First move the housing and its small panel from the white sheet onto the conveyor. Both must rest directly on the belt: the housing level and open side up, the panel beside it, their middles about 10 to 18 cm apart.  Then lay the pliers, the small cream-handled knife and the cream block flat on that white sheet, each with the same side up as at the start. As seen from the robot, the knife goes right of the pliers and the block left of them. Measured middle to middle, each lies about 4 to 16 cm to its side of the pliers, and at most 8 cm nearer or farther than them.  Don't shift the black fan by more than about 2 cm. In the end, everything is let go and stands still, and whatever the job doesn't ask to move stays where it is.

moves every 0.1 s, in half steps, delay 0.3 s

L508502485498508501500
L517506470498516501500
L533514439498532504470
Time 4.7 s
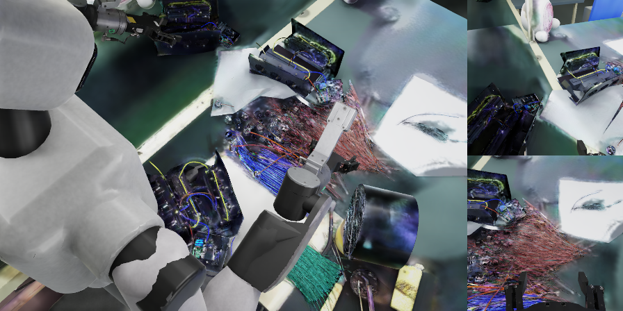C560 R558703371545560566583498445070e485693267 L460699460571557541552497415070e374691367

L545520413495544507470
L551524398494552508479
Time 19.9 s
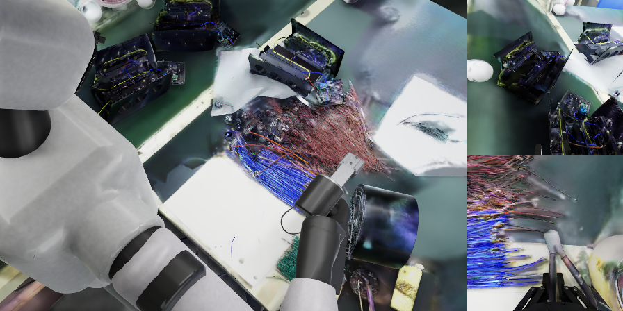C560 R552743344516597520575501434010e523671254 L410708462571563531554479418029e343672363

R503450500e539456494
R511450501
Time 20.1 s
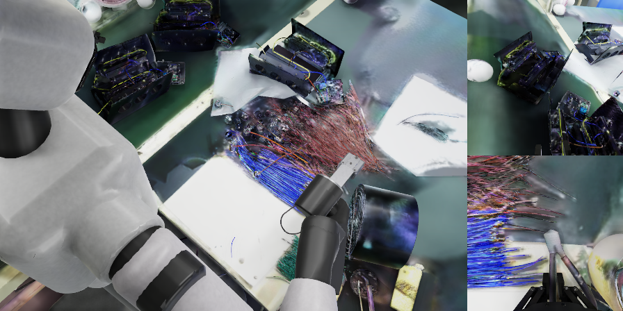C560 R551742344515597519575501434010e524671254 L410708462571563531554479418029e343672363

R508460504
R503478503e518476500
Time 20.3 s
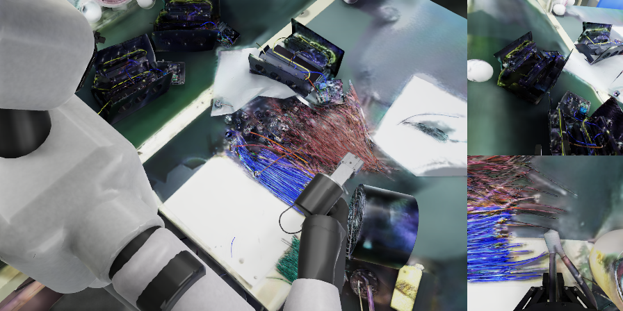C560 R550740343514597519575502434010e526668253 L410708462571563531554479418029e343672363

R504488505e516480500
R503496500
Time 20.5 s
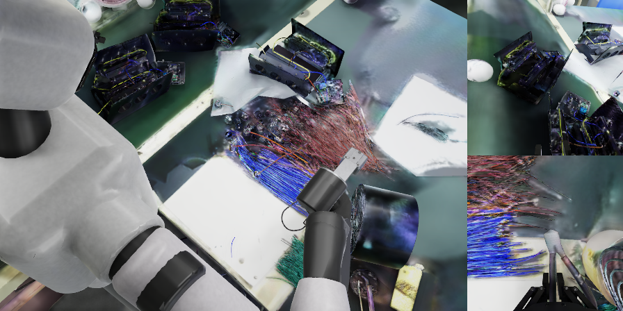C560 R551735343515597519575501434010e528665253 L410708462571563531554479418029e343672363

hold
hold
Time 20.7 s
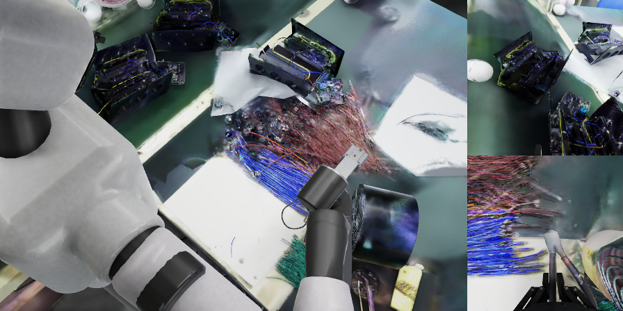C560 R551734344515597519575501434010e529663253 L410708462571563531554479418029e343672363

hold
R483498504500496500491
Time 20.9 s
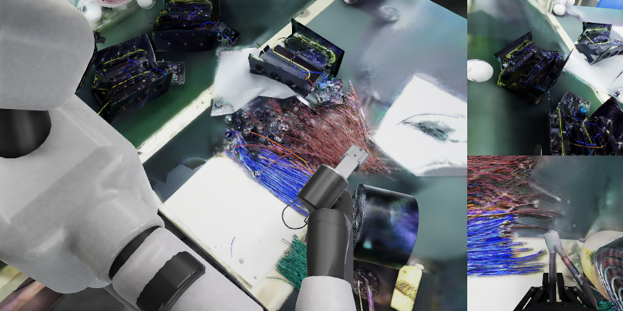C560 R551733344516597519575501434010e530662253 L410708462571563531554479418029e343672363

R467500507500490500491
R428502513498480501491
R398504517498472501491e508496509
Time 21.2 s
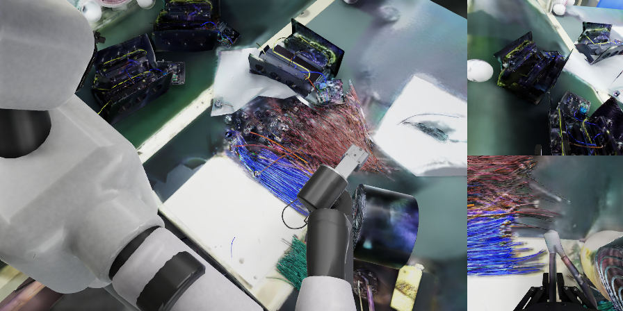C560 R551733344516597519575501434010e530662253 L410708462571563531554479418029e343672363

R374504521500466503491e510496512
R375502518501464502491
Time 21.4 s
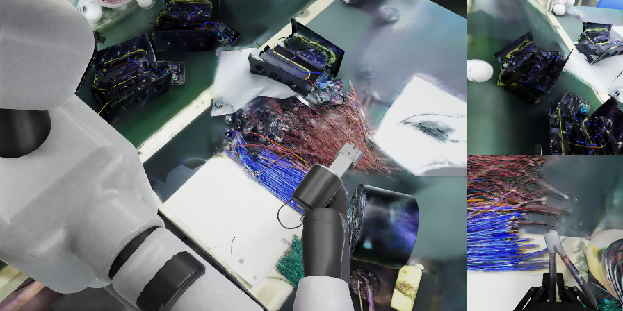C560 R547733344515597519578500438010e530662253 L410708462571563531554479418029e343672363

R373502517501466502491
R367504514501466502491
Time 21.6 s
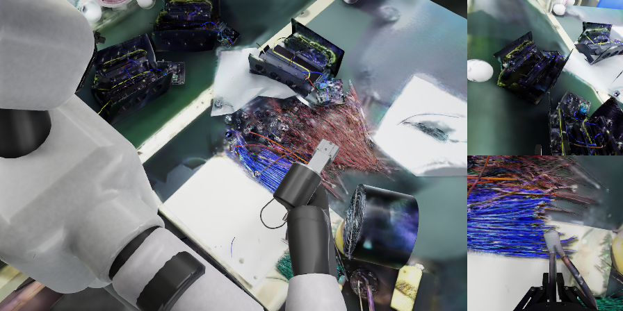C560 R535734346512597520584501446010e530663254 L410708462571563531554479418029e343672363

R381514510501472502491e497522528
R397524505501478502491e500516528
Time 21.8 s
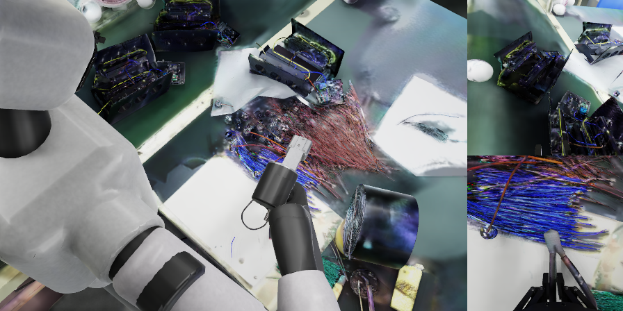C560 R524734348510597522590501456010e530664255 L410708462571563531554479418029e343672363

R443530503502486499491
R468532503500494500491
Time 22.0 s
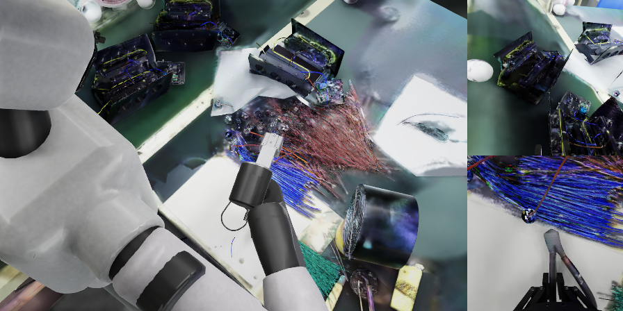C560 R512735349507597523594501466010e529667258 L410708462571563531554479418029e343672363

R489526499
R492516499
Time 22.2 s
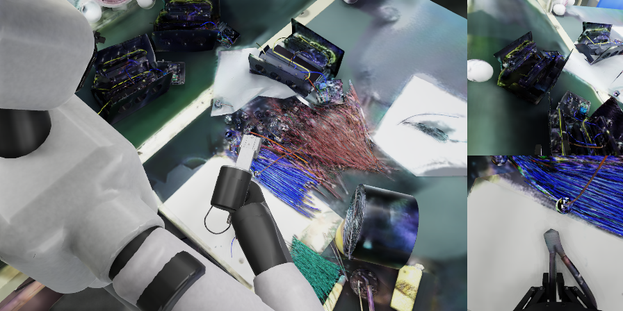C560 R503737349506597524596501473010e529668260 L410708462571563531554479418029e343672363

R498508501501500502514e512490505
R498504501501500502511e515486508
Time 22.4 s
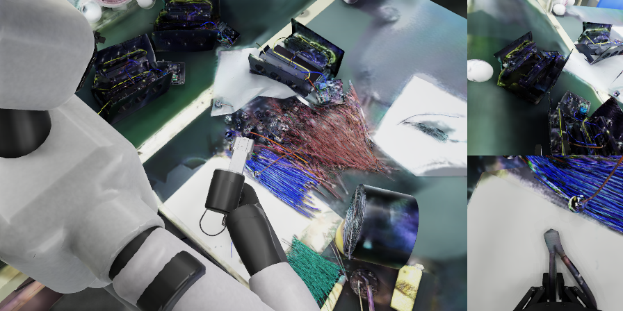C560 R501740349506597524597500474010e528670261 L410708462571563531554479418029e343672363

R506500501499498498508
R504502499
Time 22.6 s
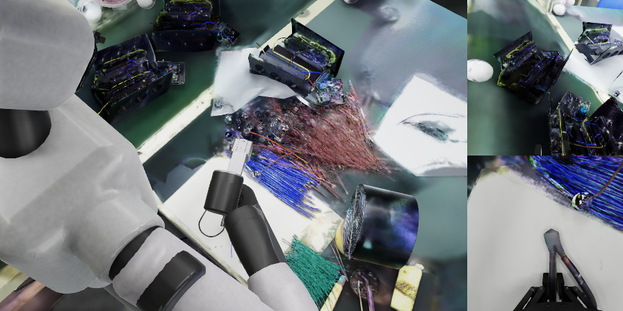C560 R500742349505597524597501474010e528670261 L410708462571563531554479418029e343672363

hold
hold
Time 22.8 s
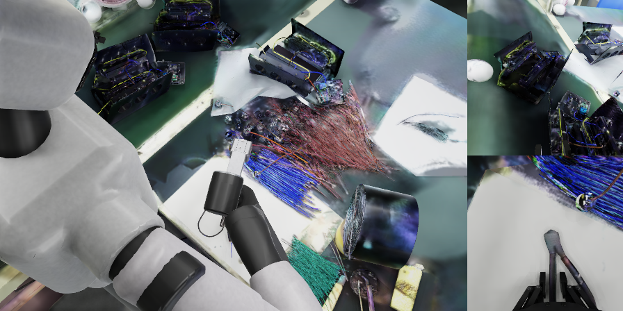C560 R500742350505597524597502474018e529669261 L410708462571563531554479418029e343672363

hold
R502492499
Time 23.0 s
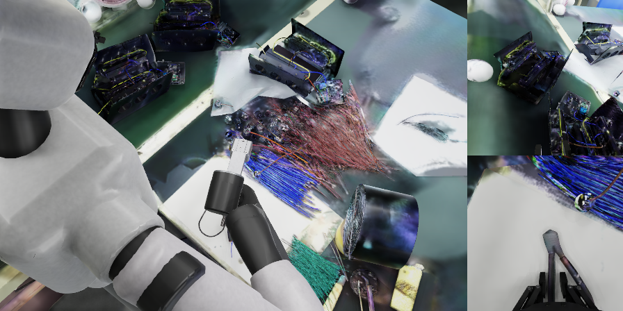C560 R500742350505597524597501475019e530668262 L410708462571563531554479418029e343672363

R502482499
R512468495501502502500
R528458493503502503500
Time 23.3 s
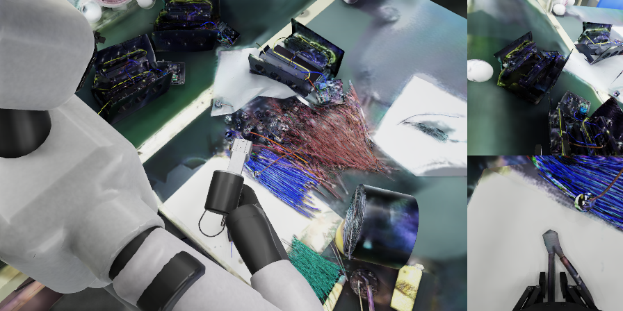C560 R501742349505597524597501475019e530668262 L410708462571563531554479418029e343672363

R562468475502504506515
R586478460505506509515e529404435
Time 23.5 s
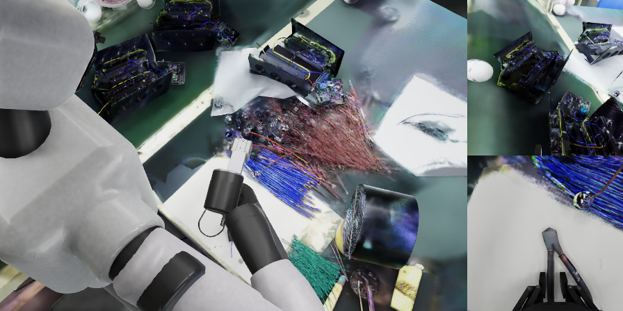C560 R501740349505597523597501474019e530668261 L410708462571563531554479418029e343672363

R608488436505510506510e519380417
R612492422505512503500
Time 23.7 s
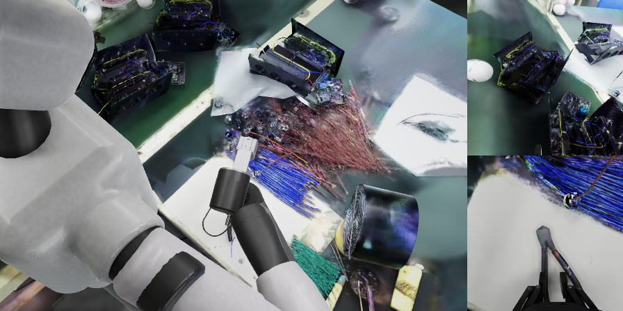C560 R504736347503597524596504474021e532663258 L410708462571563531554479418029e343672363

R603496405508512501500
R594496394509512498500
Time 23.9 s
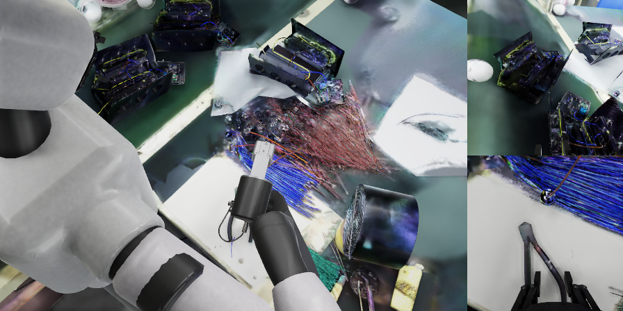C560 R512735343499597526596508472032e535654252 L410708462571563531554479418029e343672363

R581494381508512494500
R570492377511514491500
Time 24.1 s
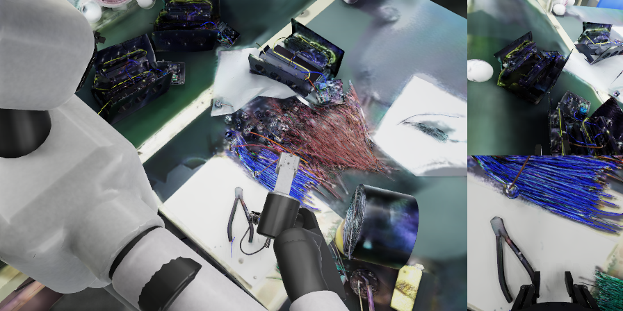C560 R522734337498595530594511469033e535641244 L410708462571563531554479418029e343672363

R559492371508516488500
R555494366504518486500
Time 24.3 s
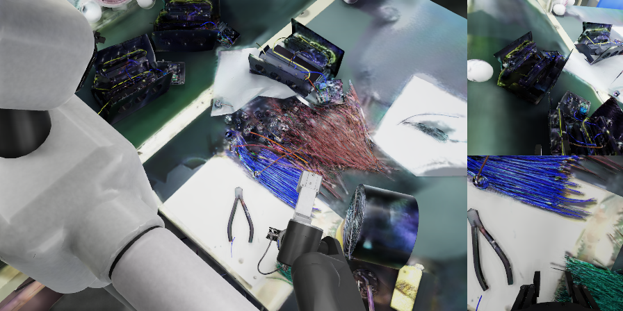C560 R531733327501594535593512465033e533626238 L410708462571563531554479418029e343672363

R549494374504520486500
R544496381503522485500
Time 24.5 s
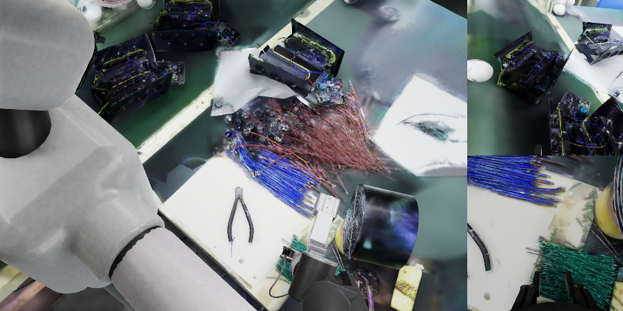C560 R538732316506591540592511461033e531612236 L410708462571563531554479418029e343672363

R528498412501516489500
R517500439499512493500
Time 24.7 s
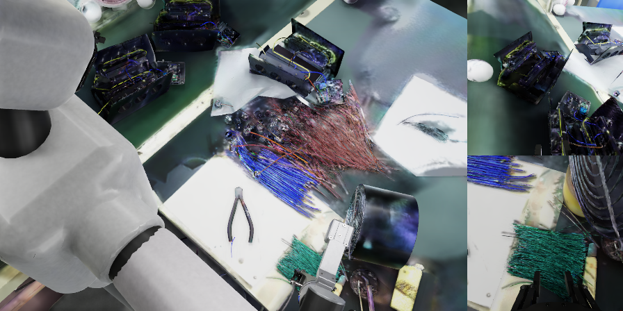C560 R544731304514590542589507456033e528602236 L410708462571563531554479418029e343672363

R507498474500506497500
R500500490
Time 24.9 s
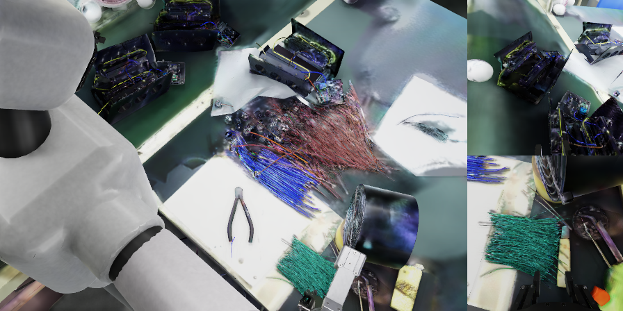C560 R548730294522588542586503449033e526598237 L410708462571563531554479418029e343672363

hold
hold
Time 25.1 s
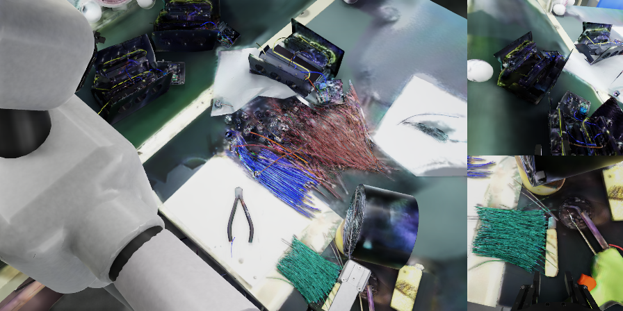C560 R550730289525587541584501447033e526596237 L410708462571563531554479418029e343672363

hold
R502510506
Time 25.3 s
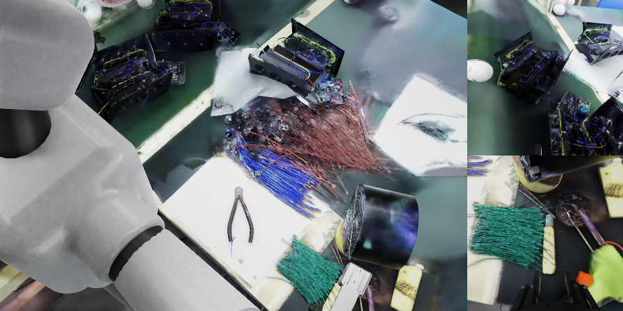C560 R550730288526587541584501446033e526596237 L410708462571563531554479418029e343672363

R505522512
R509540521
R513550528
R509544524
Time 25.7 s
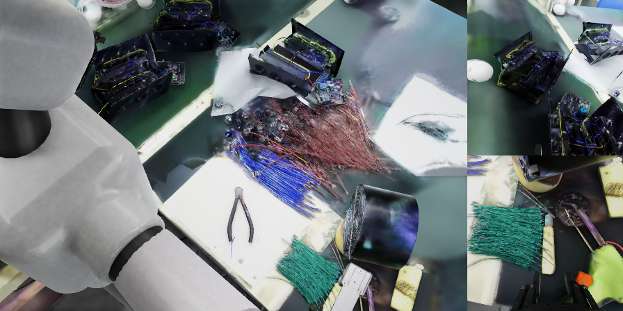C560 R551732288526588541584501446033e526597237 L410708462571563531554479418029e343672363

R506534516
R502522509
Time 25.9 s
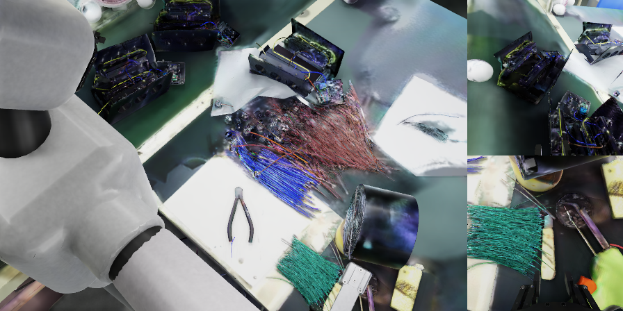C560 R552736290526588541584501446033e528602236 L410708462571563531554479418029e343672363

R499516506
R498508504502498499466
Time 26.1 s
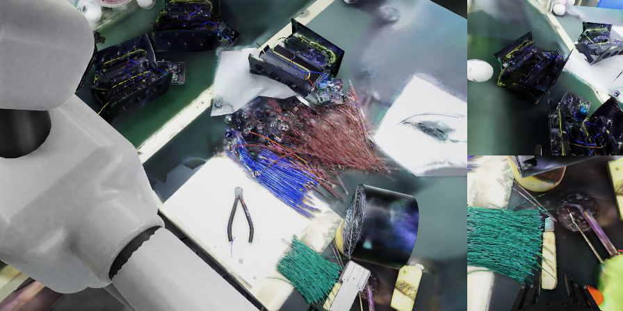C560 R553740292525588541584501446033e530607236 L410708462571563531554479418029e343672363

R497506500500498500466
R497504497498500501478
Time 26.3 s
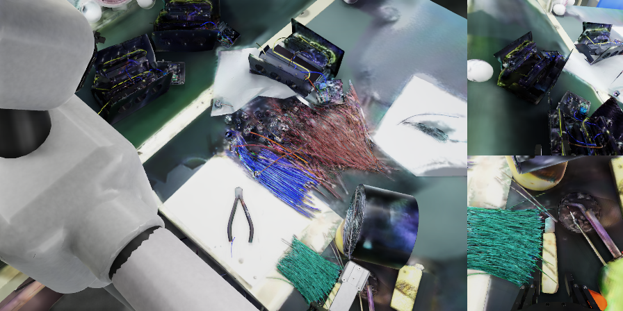C560 R553742292526587541584501446033e530609236 L410708462571563531554479418029e343672363

R497504497498500501478
R497504497498500501478
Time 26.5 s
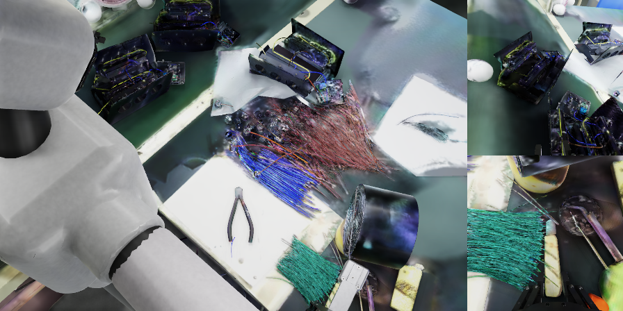C560 R553742293526587542585501447023e530610236 L410708462571563531554479418029e343672363

R497498497
R497490497
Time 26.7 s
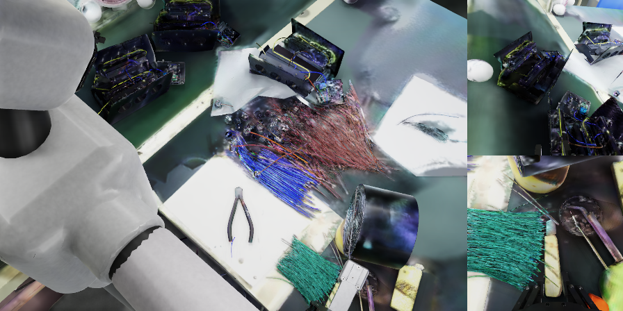C560 R553742293526587542585501447023e530609236 L410708462571563531554479418029e343672363

R497470497
R498452501
R501454502
R503462503
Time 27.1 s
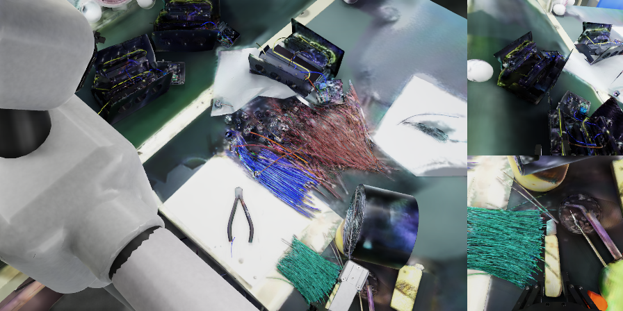C560 R553741292525587542585501447023e530608236 L410708462571563531554479418029e343672363

R503480503
R501492504
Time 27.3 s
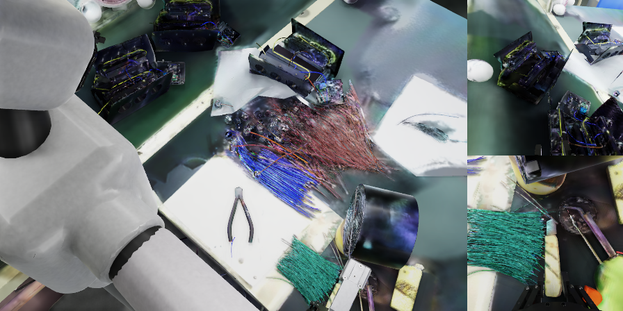C560 R552736292525587541585501447023e528604236 L410708462571563531554479418029e343672363

R501498504
R501498504
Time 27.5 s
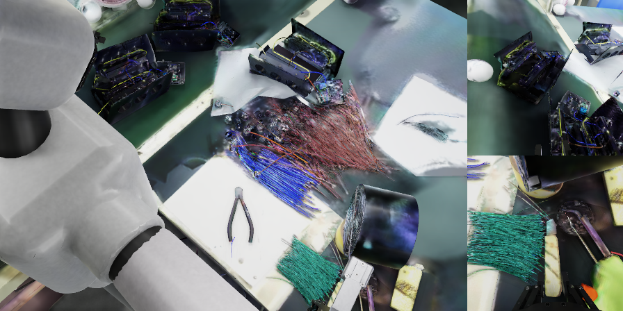C560 R553733292525587541585501447023e527601236 L410708462571563531554479418029e343672363

R501498504
R501498504
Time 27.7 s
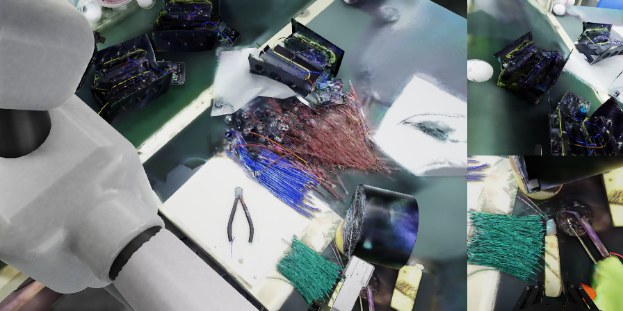C560 R553733292525587541585501447023e527600236 L410708462571563531554479418029e343672363

hold
hold
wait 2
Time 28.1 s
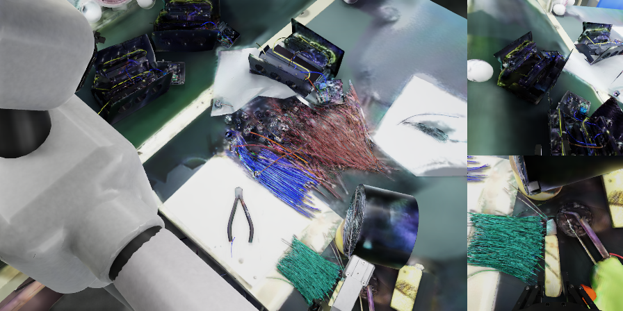C560 R553733293525587542585501447023e527600236 L410708462571563531554479418029e343672363

R489502512500494500490
R477504522500486500490
R455506553501474502490
R440508575503464503490
R434504599504458502490
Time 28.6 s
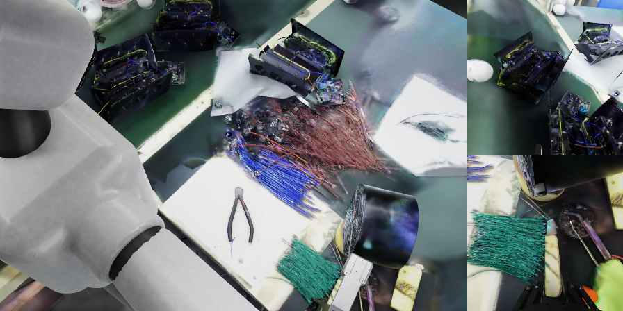C560 R552733294524587542586501449023e527601236 L410708462571563531554479418029e343672363

R433500607506458501490
R431498611506462501490
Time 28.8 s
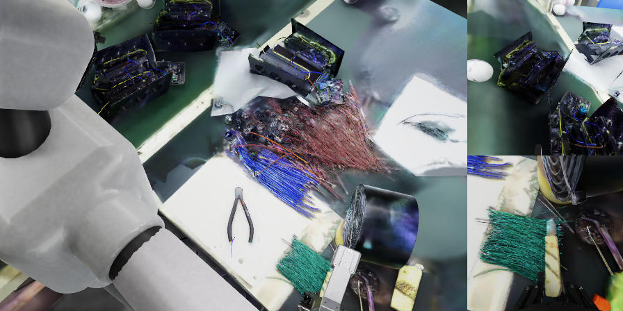C560 R547733299519588544591501459023e528603236 L410708462571563531554479418029e343672363

R430500610503468500490
R439508592500476500490
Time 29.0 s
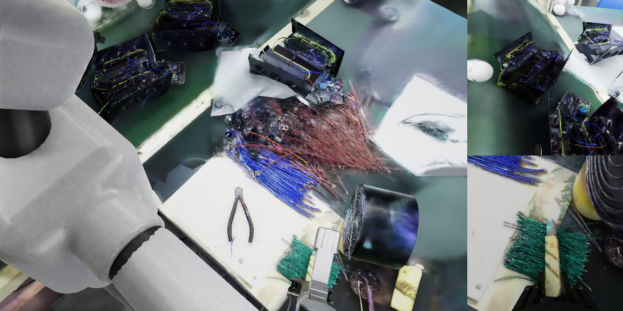C560 R540734309512587547596501473023e530607236 L410708462571563531554479418029e343672363

R447514577502482499490
R469524547502490499490
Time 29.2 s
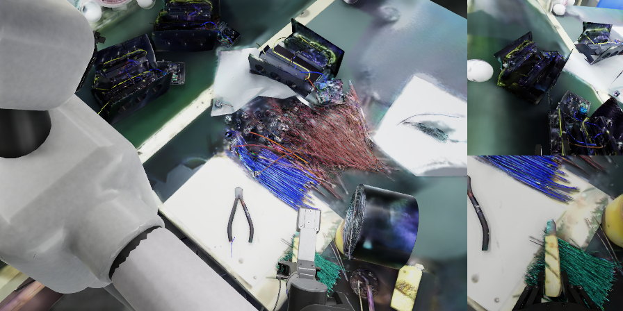C560 R534734319506587548599501486023e531614236 L410708462571563531554479418029e343672363

R482530525
R498526507
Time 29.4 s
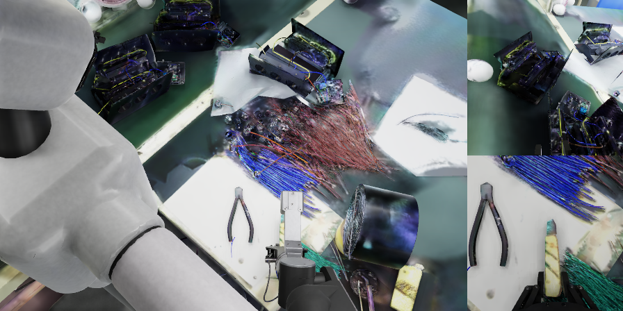C560 R528736327502588548600501494023e533622237 L410708462571563531554479418029e343672363

R494518499
R497510497500500500514
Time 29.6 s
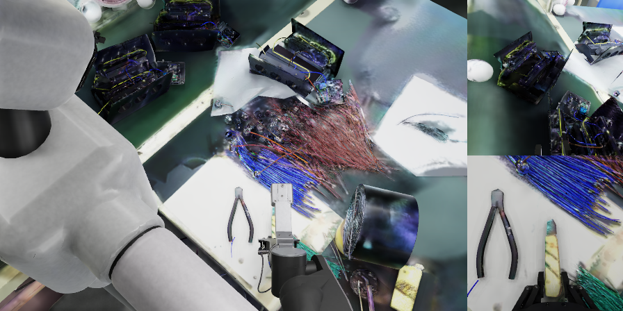C560 R525738331501587549600501497023e533628238 L410708462571563531554479418029e343672363

R499506498500500500510
R499504498500500500508
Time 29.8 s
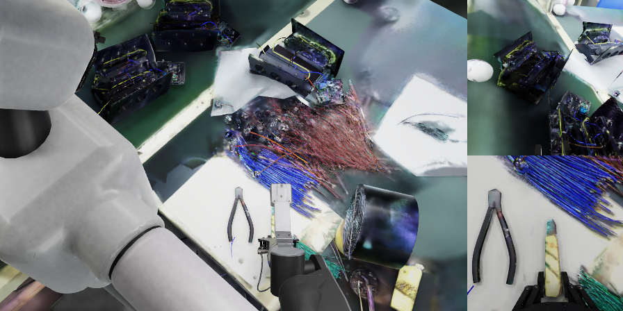C560 R525740332501587549600501497023e533630238 L410708462571563531554479418029e343672363

hold
hold
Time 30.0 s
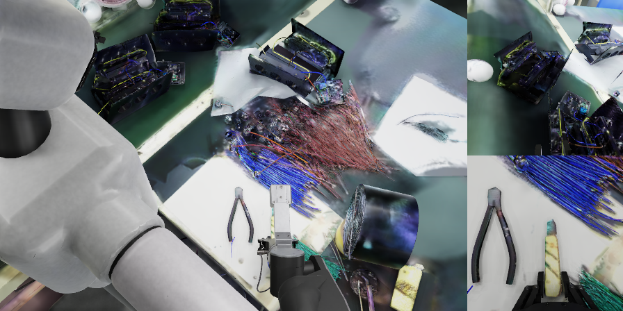C560 R525740332501587549600501497027e533630238 L410708462571563531554479418029e343672363

hold
hold
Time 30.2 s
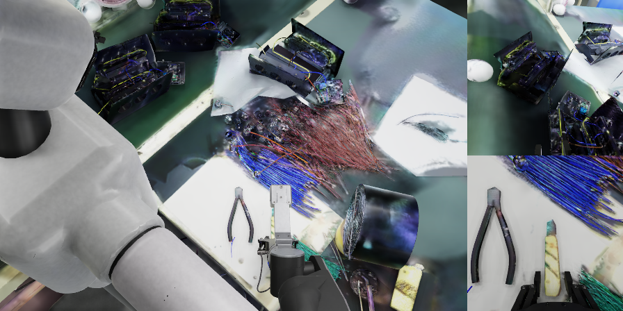C560 R525741332501587549600501497032e533631238 L410708462571563531554479418029e343672363

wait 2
R500490500
R500480500
R512468490500502500500
R526460478498504501500
R553466451498510501538
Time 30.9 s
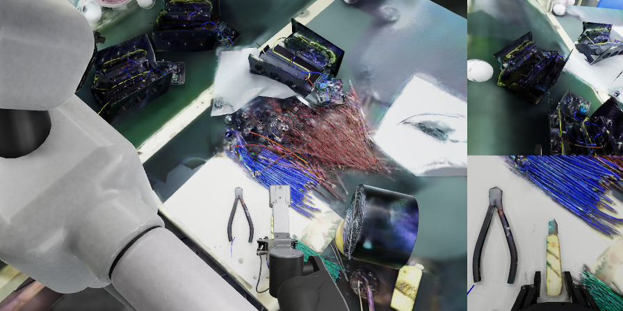C560 R524740331501587549600501497032e533630238 L410708462571563531554479418029e343672363

R573476429498516501538
R592486408496520501526
